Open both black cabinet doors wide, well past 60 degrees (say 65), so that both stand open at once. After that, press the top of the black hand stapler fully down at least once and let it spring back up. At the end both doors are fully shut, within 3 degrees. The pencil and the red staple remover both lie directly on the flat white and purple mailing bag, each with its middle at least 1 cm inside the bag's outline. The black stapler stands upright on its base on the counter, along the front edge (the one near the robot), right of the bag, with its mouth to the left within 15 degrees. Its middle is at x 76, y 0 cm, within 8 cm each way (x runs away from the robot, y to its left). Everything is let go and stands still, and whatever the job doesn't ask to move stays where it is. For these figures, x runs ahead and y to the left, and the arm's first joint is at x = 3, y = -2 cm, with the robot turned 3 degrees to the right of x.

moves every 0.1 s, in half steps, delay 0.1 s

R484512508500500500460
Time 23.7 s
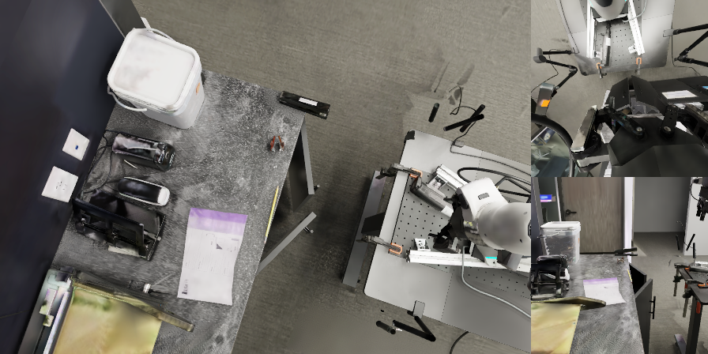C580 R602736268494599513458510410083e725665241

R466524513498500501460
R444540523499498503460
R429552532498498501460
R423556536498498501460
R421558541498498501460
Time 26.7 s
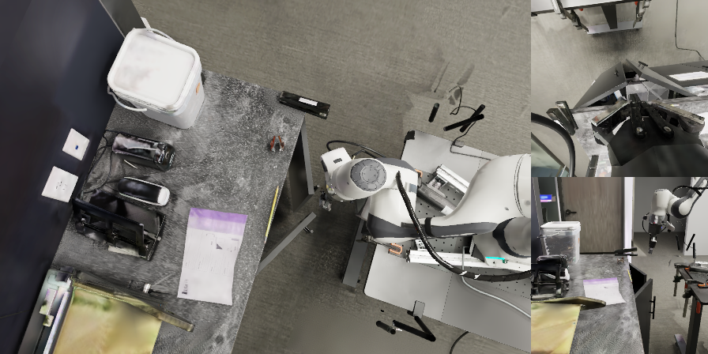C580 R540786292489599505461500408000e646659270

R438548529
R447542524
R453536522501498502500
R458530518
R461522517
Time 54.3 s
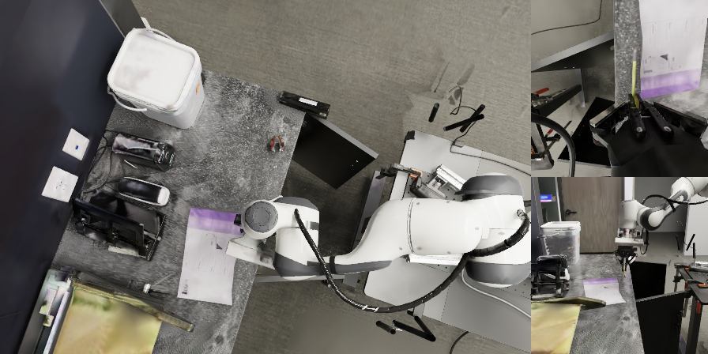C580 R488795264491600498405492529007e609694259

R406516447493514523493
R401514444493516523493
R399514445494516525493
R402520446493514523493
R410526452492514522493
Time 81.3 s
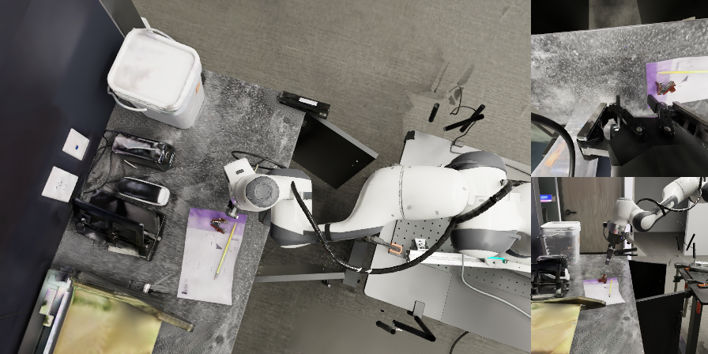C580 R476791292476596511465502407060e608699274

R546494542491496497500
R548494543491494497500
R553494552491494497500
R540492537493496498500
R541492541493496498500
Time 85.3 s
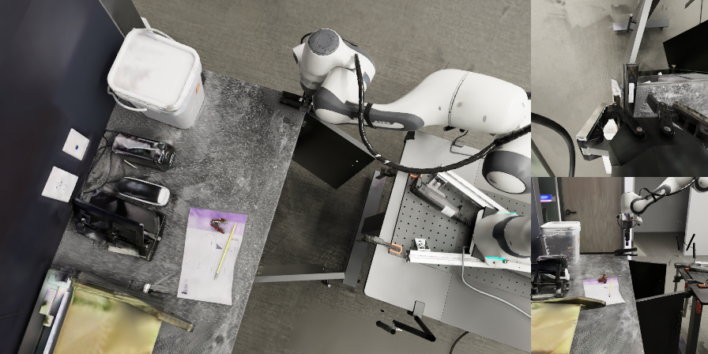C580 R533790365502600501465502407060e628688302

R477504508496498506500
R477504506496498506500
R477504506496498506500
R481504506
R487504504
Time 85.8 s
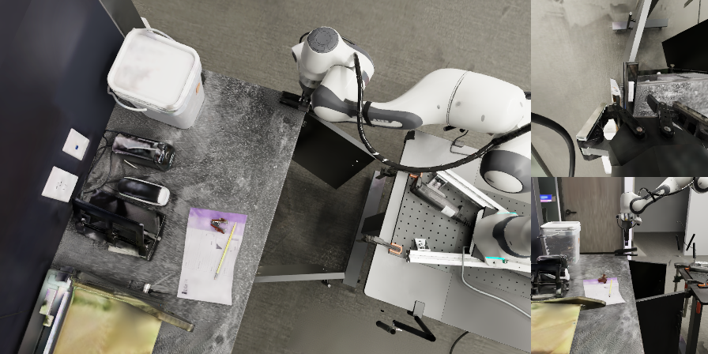C580 R531790366501600500465500406060e627689302

R492502503
hold
hold
hold
hold
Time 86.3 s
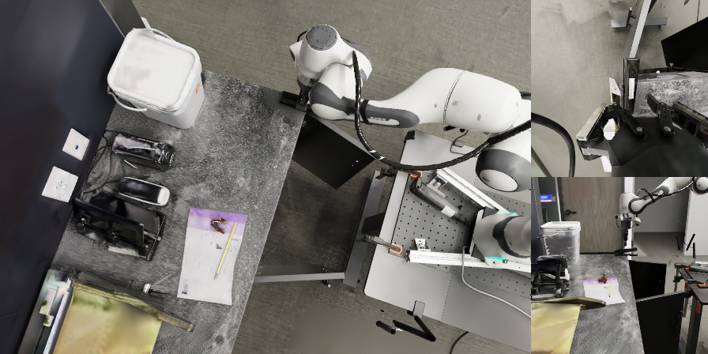C580 R530791367500600499465499406060e627691303

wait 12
R505518503
R506536504
R504560505
R498578507
R491582509
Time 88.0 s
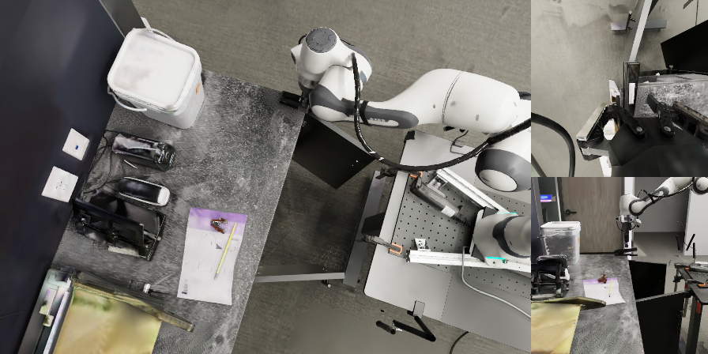C580 R532796365502600498465499406060e626692303

R485580511504500505500
R484564514506500504500
R482548515506500504500
R482534515506500504500
R482524515506500504500
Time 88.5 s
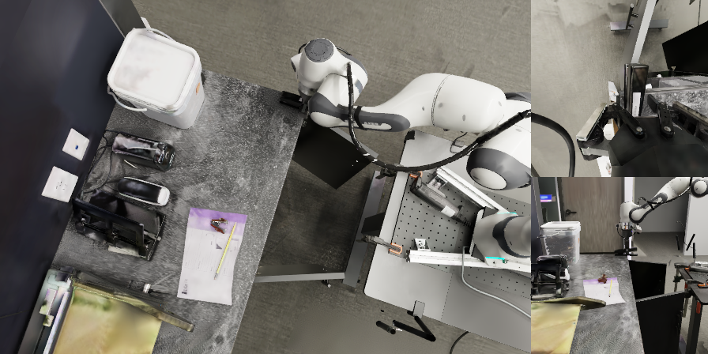C580 R533807365503600497465498406060e625695305

R482518515506500504500
R482516515506500504500
R480516515506500506500
R480516517506500506500
R485514513
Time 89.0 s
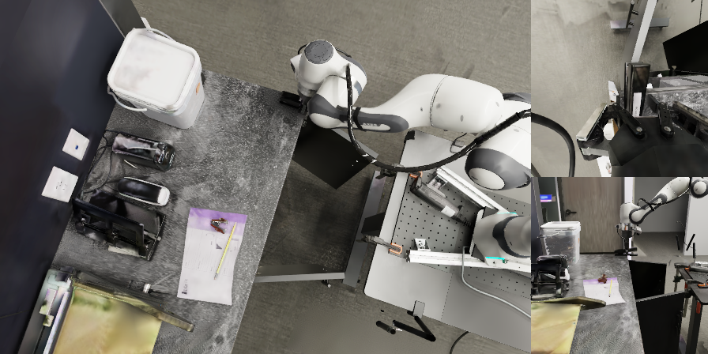C580 R532807365501600498465499406060e624696305

R489512512
R489508510503500503460
R491506509503500501460
R494504508502500499460
R494502506502500499460
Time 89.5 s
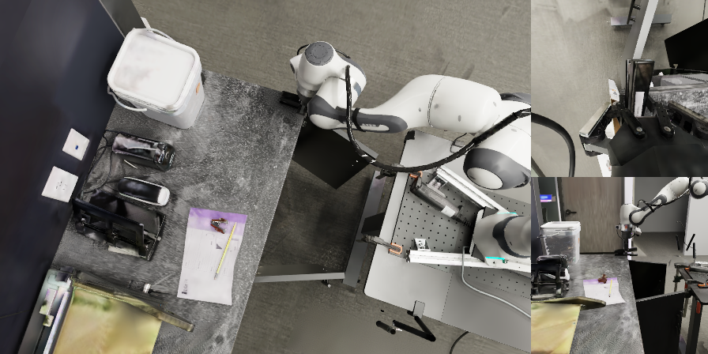C580 R531809366500600499465499406040e624697305

R495500504500502500460
R497500503500502500462
R497500503500502500462
R497500503500502500462
R497500503
R497500503
R497500503
R497500503
R497484503
R497468503
R497446503
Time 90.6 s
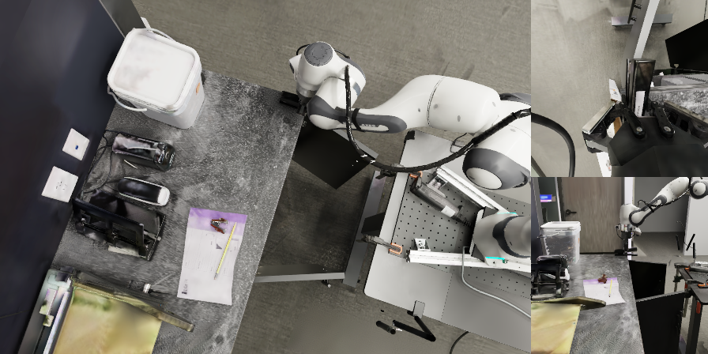C580 R530809367500600500466500406038e624697305

R499422503
R503430497
R510440492
R515456487
R518466484
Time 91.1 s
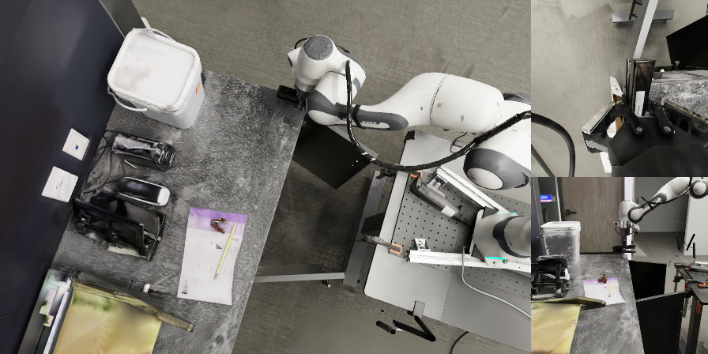C580 R528803369498600501465501406038e624697305

R518470484
R518470484
R514470485
R511476488
R509488489
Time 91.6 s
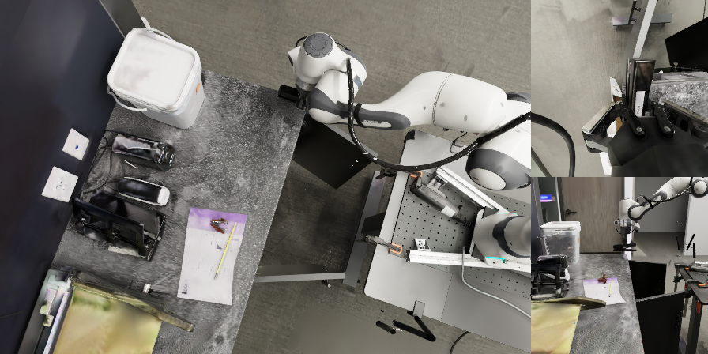C580 R530799368500600500465501406038e625695304

R505498490
R504506492
R501508496
R497504499
R494500502
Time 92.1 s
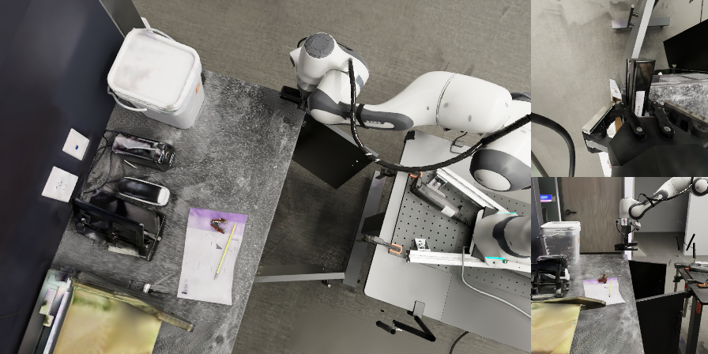C580 R531799366502600500465500406038e625693304

R493498504
R493498504
R493498504
R494500506
R496500506
R496500506
R497502505
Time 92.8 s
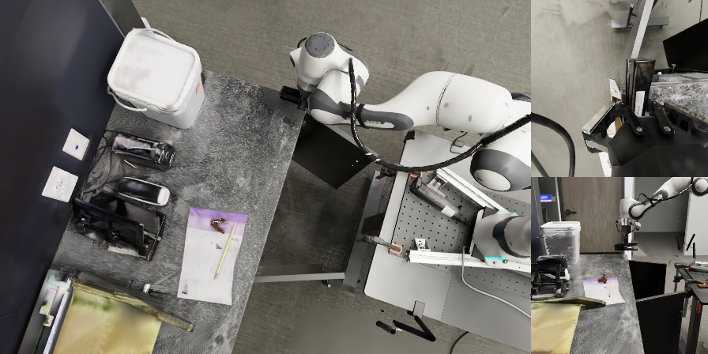C580 R531799366501600500465500406038e625693304

R497502503
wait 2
R493502492500506500490
R490502482500514500490
R482502464500528500490
R476504447502540499490
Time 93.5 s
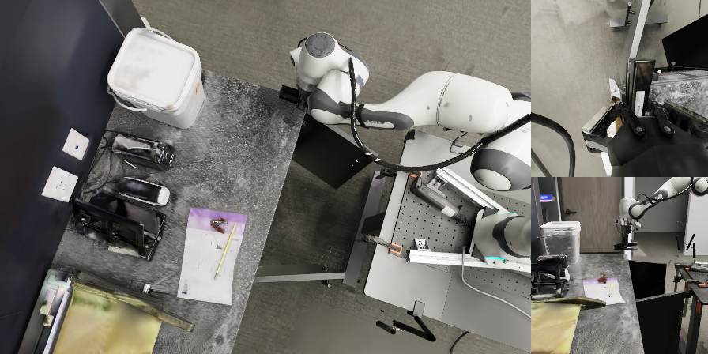C580 R529799365500600499459499409038e625693303

R473504431502548499490
R475504424503552497490
R479500425503554497490
R485496429503554495490
R488494432503556495490
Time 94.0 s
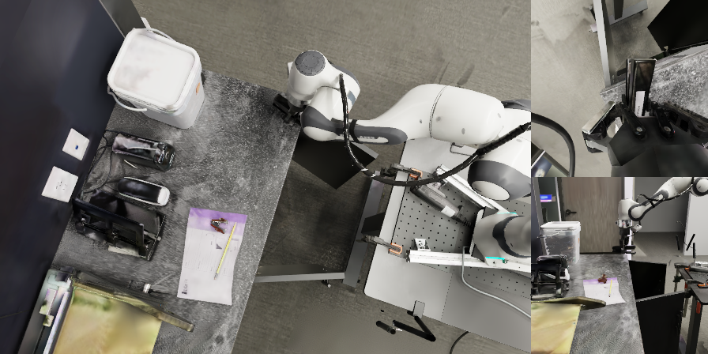C580 R521800352498600498433497426038e622692298

R491494434505556496490
R491496434505556496490
R490496432505556496490
R489496430503556495490
R488496432503556497490
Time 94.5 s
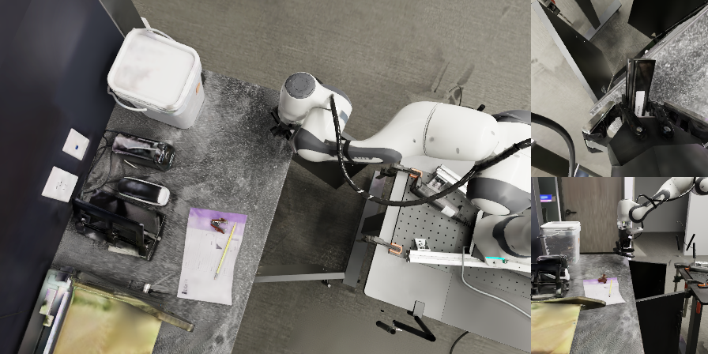C580 R516800338499600498412498453038e619691291

R488496432503556497490
R489496434503556497490
R489496434503558497490
R487496435503558497490
R486496433503556497490
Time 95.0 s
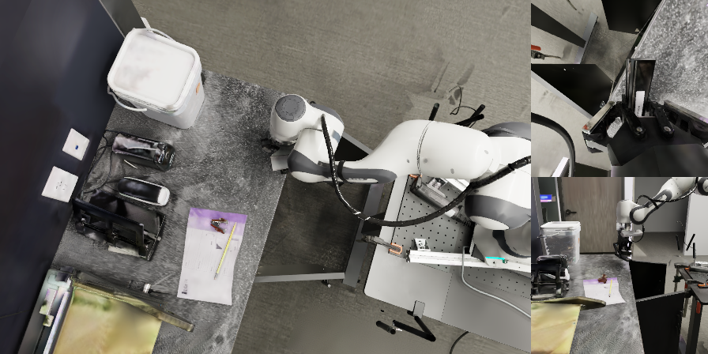C580 R510800325499600498401498487038e616690284

R486496433505556496490
R487496437505554496490
R486498439503552497490
R491504453503544497490
R495512466503536497490
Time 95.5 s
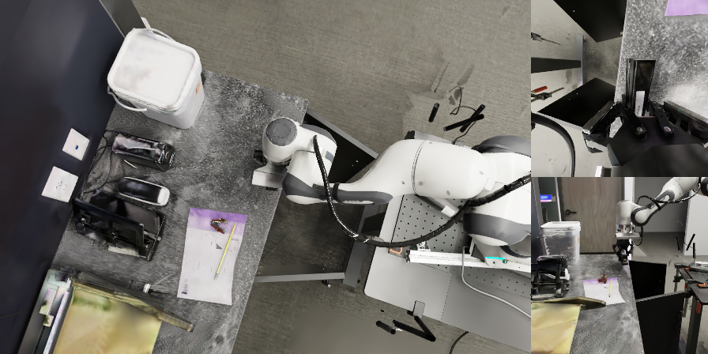C580 R506799312498600499402499520038e614691278

R501526483503522495490
R505536496503514495490
R505540503503508497490
R502538506503504497490
R499528504
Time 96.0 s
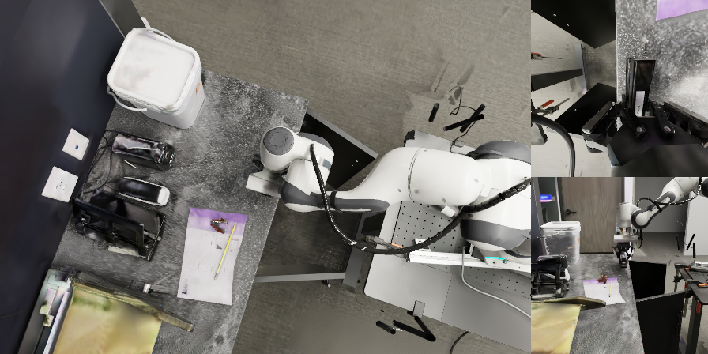C580 R506803310500600498404500529038e612692276

R499524503
R497522503
R496522501
R496520501
R496520501
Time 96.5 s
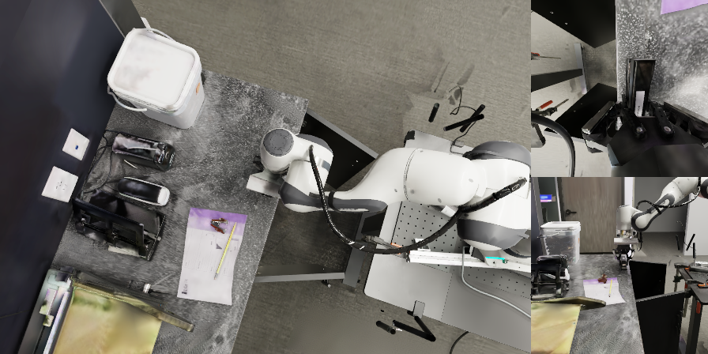C580 R506807310500600498404500529038e612693276

R496516501
R496514501
R496512501
R496512501
R496510501
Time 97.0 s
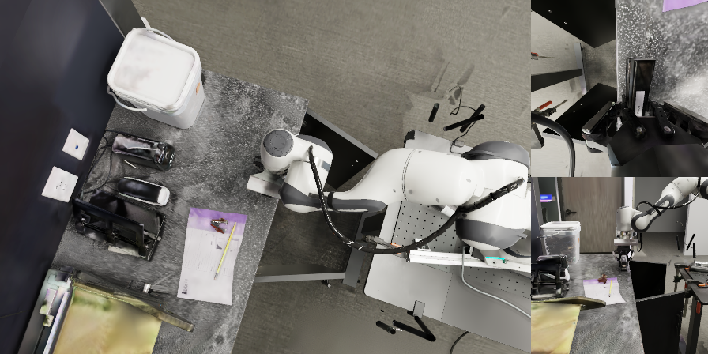C580 R506807310500600498404500529038e611694276

R496510501
R496510501504502499522
R496510501504502499522
R496508501504502499522
R498508501502500499517
R502512499501500497509
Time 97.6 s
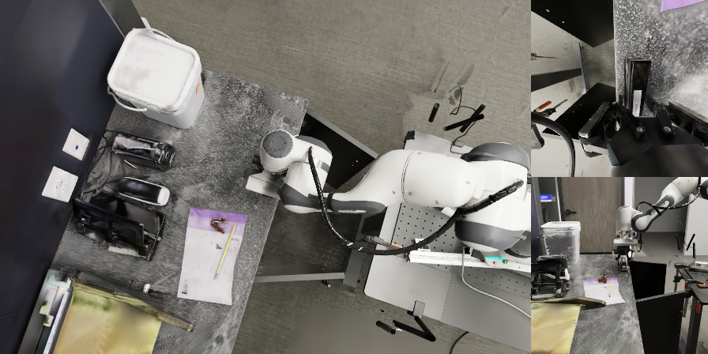C580 R505807310500600500404500529060e611694276

R504514501
R503512503
R503506501
hold
hold
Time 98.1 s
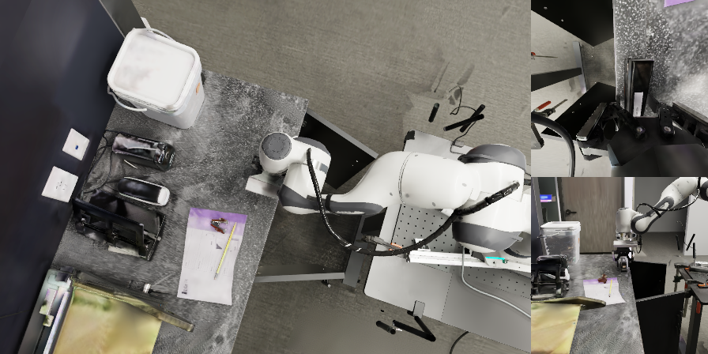C580 R505809310500600500404500529060e610695275

R502496499
R502496499
R504498499
R504498499
R504498499
R504498499
R504498499
R504498499
R504498499
R504498499
hold
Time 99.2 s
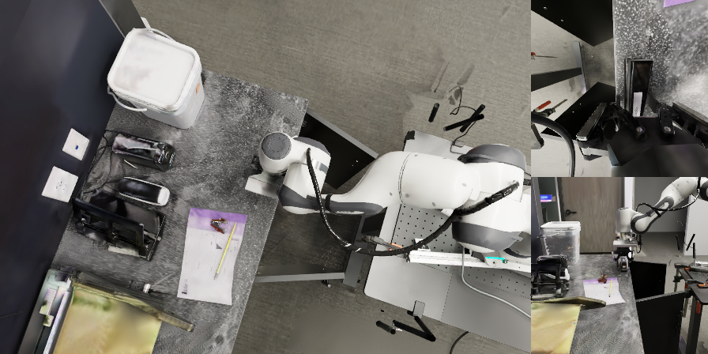C580 R505808310501600500404501529060e611694275

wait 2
R502476499
R502454499
R502420499
R502394499
R503394497501500502470
R504404494500500500470
R502440474502500499460
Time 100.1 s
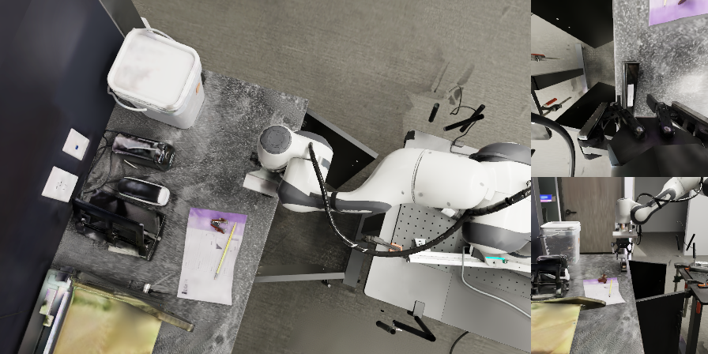C580 R504792309500600499404500529049e613690274

R496472455502500499460
R490496438504500499466
R489508430504500499475
R492524446504500499483
R497536467504500499492
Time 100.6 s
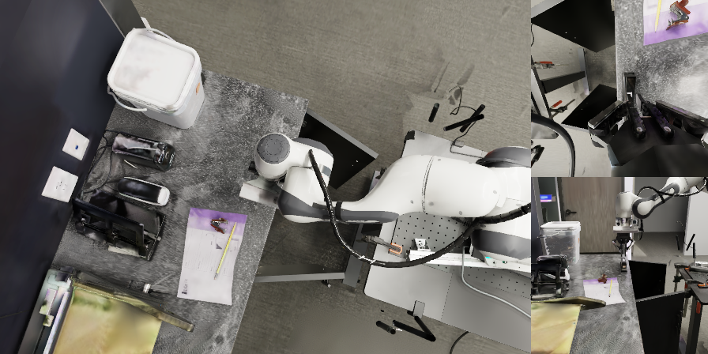C580 R502788299500600499404500530006e614687271

R501546489
R499554504
R496554508
R492554509
R490552508504500505494
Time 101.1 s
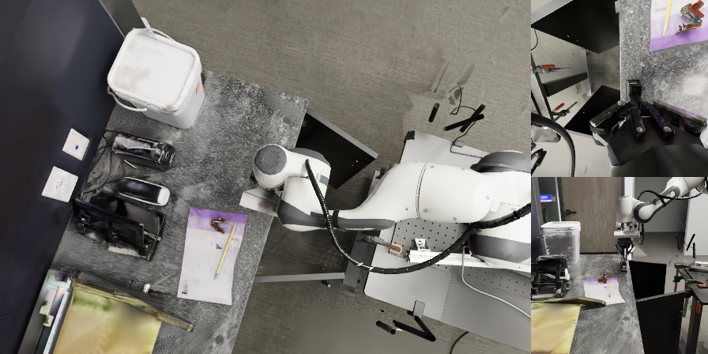C580 R504795297503600498405503530006e613689270

R490550508504500505514
R490552508504500505500
R494562506
R494560506503500503495
R492562507504500505487
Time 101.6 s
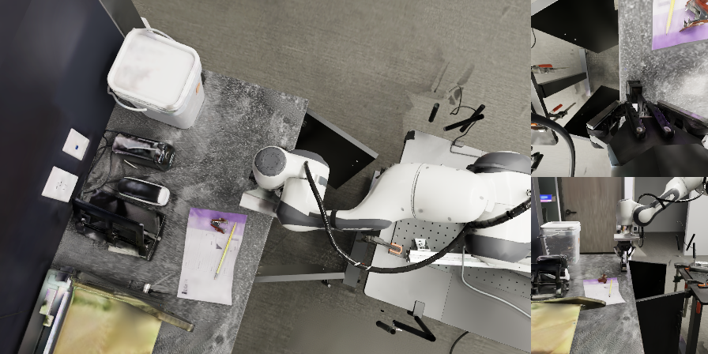C580 R503798297502600499405502530020e612690270

R494560506504500505486
R499562504503500501494
R503562503
R503568503
R503574503
R503576503
R503576503
R503576503
R503576503
R503576503
R503576503
R503576503
R503576503
R503576503
R503552503
R503528501
R501494502
R500458500
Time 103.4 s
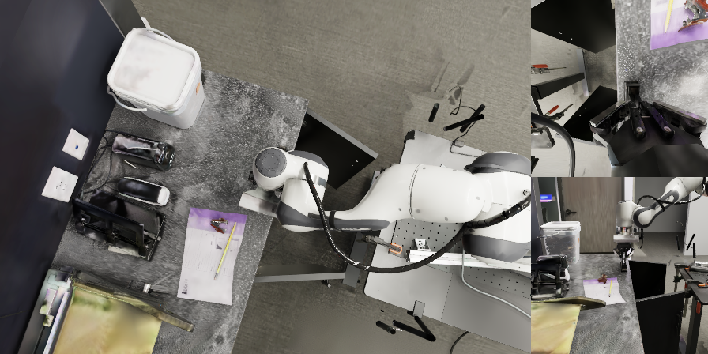C580 R502798297500600499405501530006e612690270

R503432497
R508416491
R520442466499494496490
R530470439494486494494
R541502419491482492495
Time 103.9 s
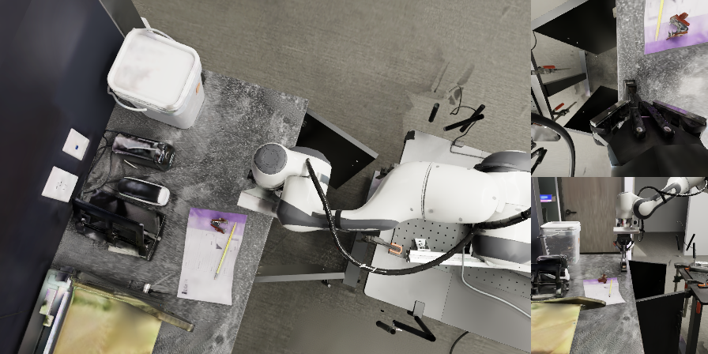C580 R502786294501600497404502529000e614686269

R546522409491478492500
R552530409491478492500
R544524430492480494500
R542520431492480494500
R544518429490480495500
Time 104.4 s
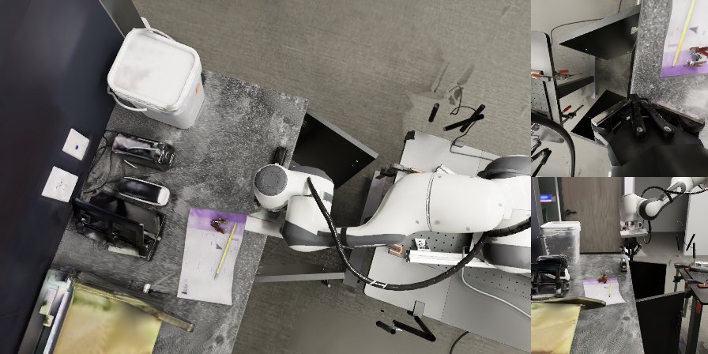C580 R509791277508599492402510518000e616684266

R547520419488480496500
R542518431489482497500
R542518429489482497500
R542518425489480497500
R544520418488478496500
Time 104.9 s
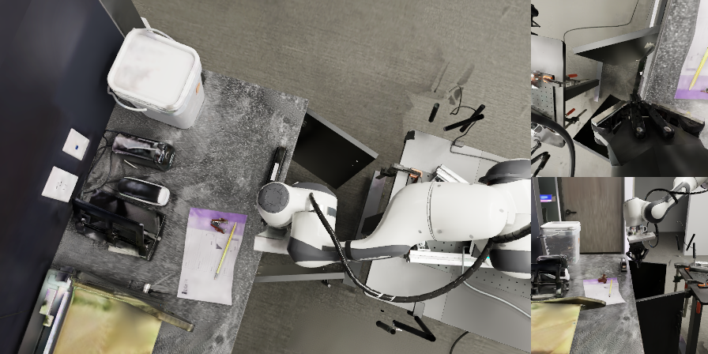C580 R514795264513598487401514509000e617682264

R536518431491482497500
R538518430491482497500
R541520427489482497500
R545522420488480496500
R539516432489482497500
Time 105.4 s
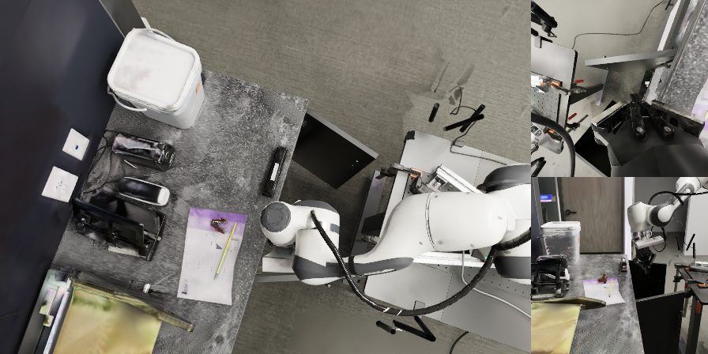C580 R521799248519596482402519498000e617682261

R538516430489482497500
R537518429489480497500
R541522421488480496500
R535520436491482497500
R536522431490482495500
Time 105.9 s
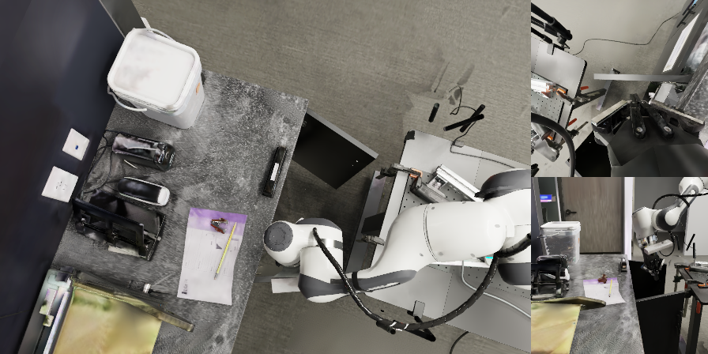C580 R527802235525594478403522487000e617682259

R535526429488482496500
R537530420485480494500
R529530436488482496500
R526544439491484497500
R525558441491484497500
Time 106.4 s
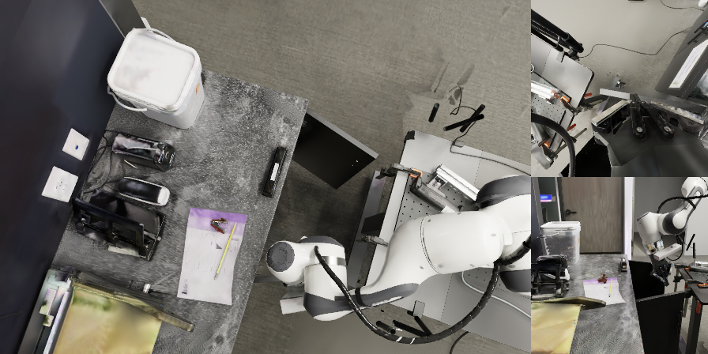C580 R533805223530592476406525478000e616683257

R520560447491486497500
R513578462491490499500
R501592478492494503500
R488578489496496506500
R483568499496496508500
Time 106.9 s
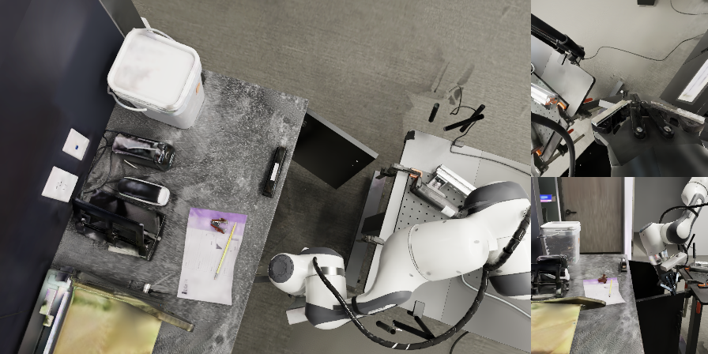C580 R538817217536590474408529472000e613688255

R480556504496496508500
R480540515497496509500
R478530524499496511500
R481520532499496511500
R484516535499496511500
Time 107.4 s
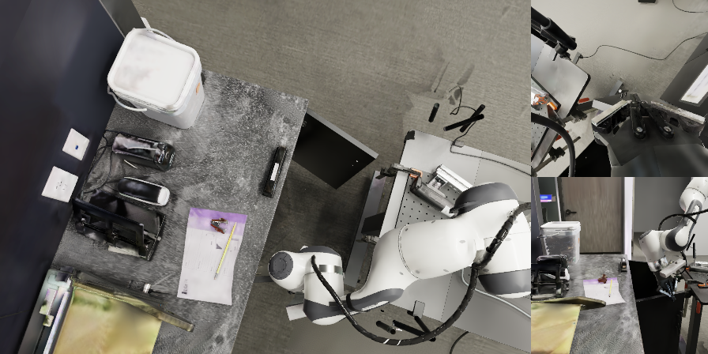C580 R538822219535590474408528471000e611691255

R487514536499494511500
R489514537501494510500
R494514544504490513500
R497514554506488517500
R499512566509484522500
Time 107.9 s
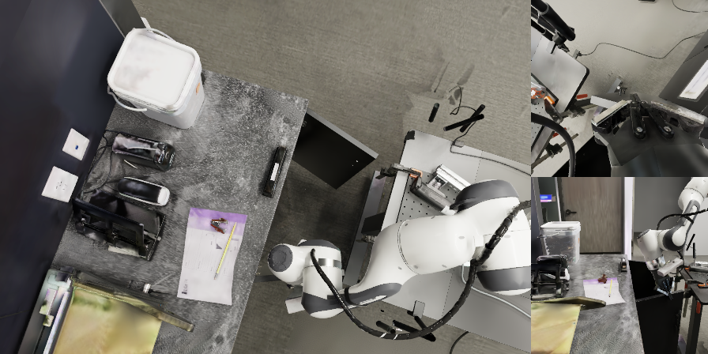C580 R536823223533591475408525470000e611690257

R502508575513480525500
R502506590516474530500
R502504601520468534500
R498504608523464539500
R496504613524460540500
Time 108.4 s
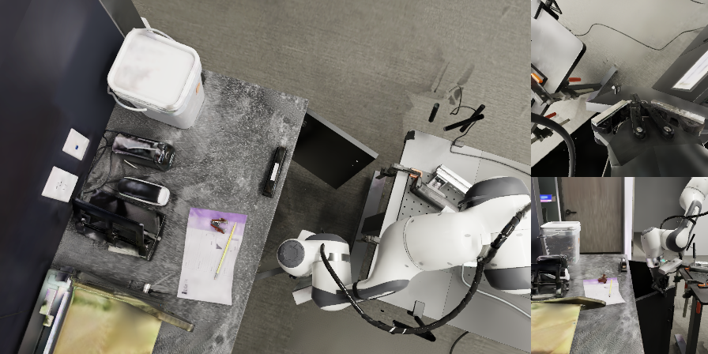C580 R534825236521597487410514459000e614686257

R492504608525458542500
R490502602525458542500
R485502594527458542500
R482500584527458542500
R477500575527456542500
